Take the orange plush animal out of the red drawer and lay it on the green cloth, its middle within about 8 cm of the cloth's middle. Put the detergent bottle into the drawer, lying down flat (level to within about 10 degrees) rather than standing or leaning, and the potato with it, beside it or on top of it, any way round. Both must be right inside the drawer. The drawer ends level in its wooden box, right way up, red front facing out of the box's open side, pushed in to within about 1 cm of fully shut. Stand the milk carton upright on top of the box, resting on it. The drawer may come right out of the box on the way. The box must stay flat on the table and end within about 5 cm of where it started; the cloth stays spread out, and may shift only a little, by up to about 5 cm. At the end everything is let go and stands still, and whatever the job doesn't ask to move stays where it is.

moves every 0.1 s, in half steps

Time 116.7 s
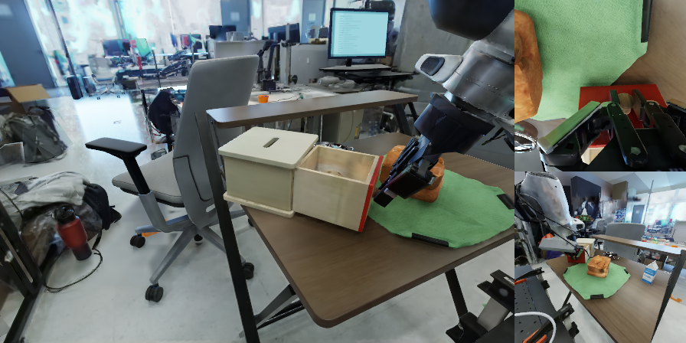C527 R551559340464591520451500413024e621414292

R490504522500488500490
R491504524500488500490
R488504523500488500490
R486504523501488502490
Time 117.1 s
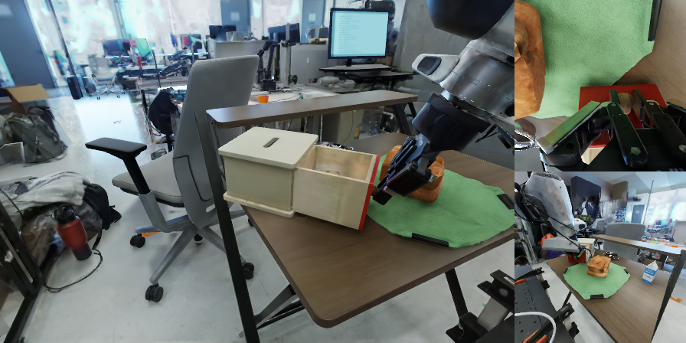C527 R551559341464591518454500411024e621414292

R486508519502490504490
R487510516502494504490
R488512514502496504490
R489512511
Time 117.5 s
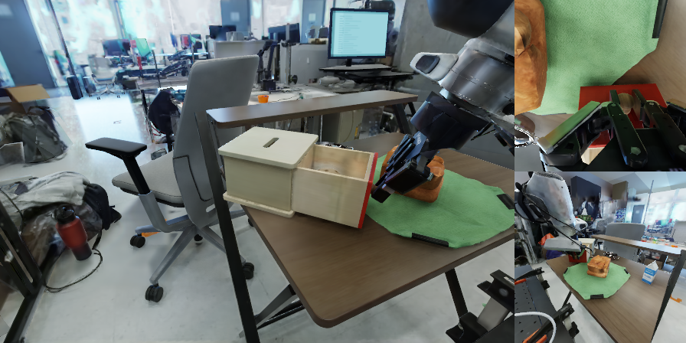C527 R551559342463591518456500410024e621414292

R489514511
R489514511
R489514511
R490512513
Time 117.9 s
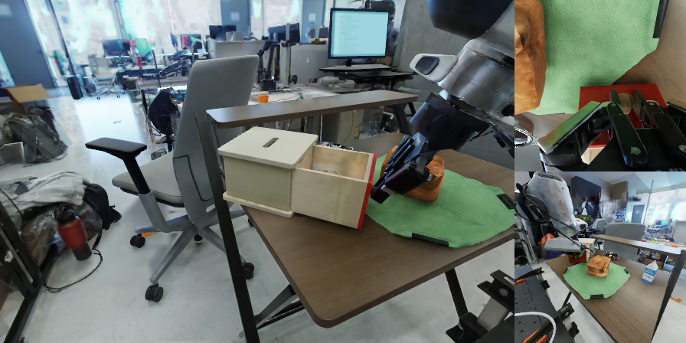C527 R551559342462591518457500410024e622415293

R491510510
R493508509
R496504506
hold
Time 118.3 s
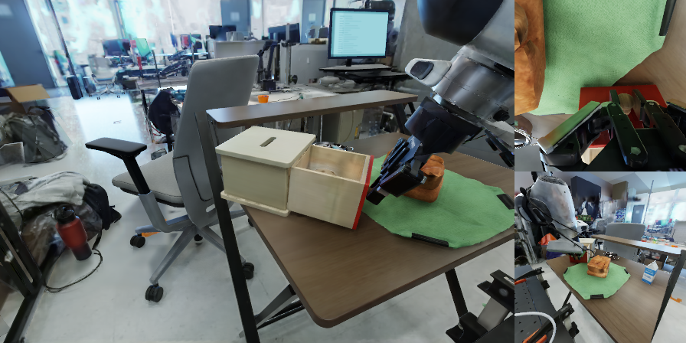C527 R550561343461590518457500410024e622417294

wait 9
R504496498
R506494498498500496490
R507494501
R508492503
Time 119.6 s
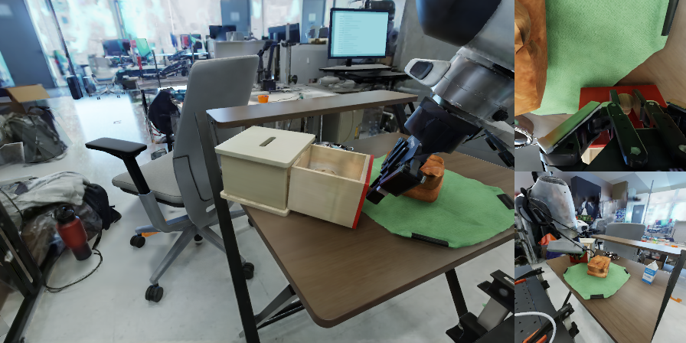C527 R550561344462591519457501410024e622417294

R507492506
R507492506
R504494505
R503494501
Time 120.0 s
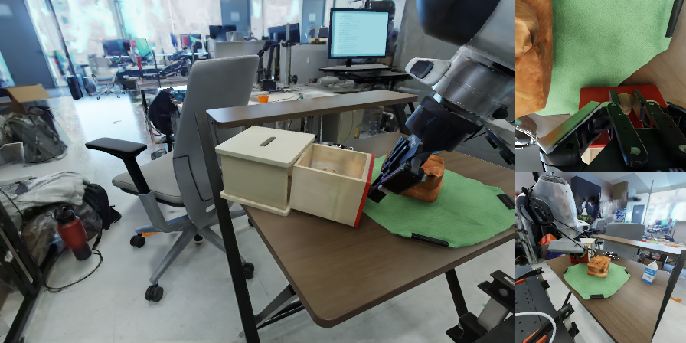C527 R551561345462591519457501410024e621416294

R494494502497502499490
R488494503
R488494503
R484494503497506499490
